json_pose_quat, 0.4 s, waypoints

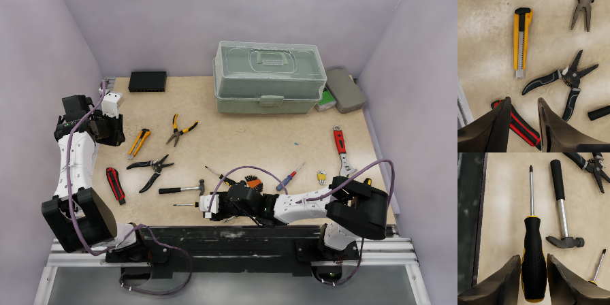R 134 75 81, 18 86 -47, 94 -1 35, 27. L 338 377 185, 62 -17 -77, -26 -96 0, 30. Camera -161 15 972, 48 -1 -88, -1 -100 0
{"right": {"position": [0.134, 0.075, 0.081], "rotation": [0.236, -0.543, -0.663, -0.458], "gripper": 0.027}, "left": {"position": [0.338, 0.377, 0.185], "rotation": [0.044, 0.932, -0.125, 0.338], "gripper": 0.030}}

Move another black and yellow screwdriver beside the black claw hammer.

{"right": {"position": [0.135, 0.076, 0.042], "rotation": [0.239, -0.544, -0.661, -0.458], "gripper": 0.000}, "left": {"position": [0.337, 0.377, 0.185], "rotation": [0.046, 0.932, -0.125, 0.337]}}
